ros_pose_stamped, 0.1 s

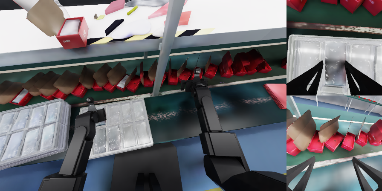R 612 -287 136, 85 -13 -51, -5 -98 18, 99. L 406 296 70, 42 12 -90, 24 -97 -1, 58. Base. Camera 218 25 639, 50 0 -87, 0 -100 0
right_pose: {position: {x: 0.6119, y: -0.2871, z: 0.1361}, orientation: {x: 0.870, y: 0.023, z: 0.485, w: 0.088}}
right_gripper: {position: 0.0993}
left_pose: {position: {x: 0.4057, y: 0.2960, z: 0.0695}, orientation: {x: -0.967, y: -0.119, z: -0.224, w: 0.034}}
left_gripper: {position: 0.0579}
base: {forward: 0.0000, left: 0.0000, turn_left: 0.000}

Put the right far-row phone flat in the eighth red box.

left_pose: {position: {x: 0.4057, y: 0.2959, z: 0.0660}, orientation: {x: -0.967, y: -0.119, z: -0.224, w: 0.034}}
left_gripper: {position: 0.0528}
